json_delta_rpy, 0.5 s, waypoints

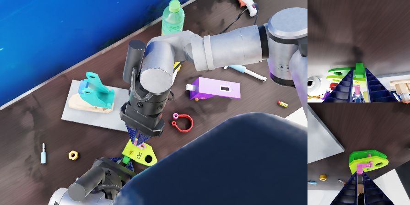R 278 -23 56, -24 37 -90, -88 -47 4, 12. L 249 34 20, 22 -36 -91, 85 53 0, 27. Camera 136 6 878, 25 -15 -96, -52 -85 0

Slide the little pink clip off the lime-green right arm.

{"right": {"position": {"x": 20.7, "y": -30.9, "z": 9.5}, "rotation": {"roll": 0.4, "pitch": -2.3, "yaw": 0.0}, "grip": 0.00}, "left": {"position": {"x": 0.2, "y": 0.0, "z": 0.1}, "grip": 0.27}}
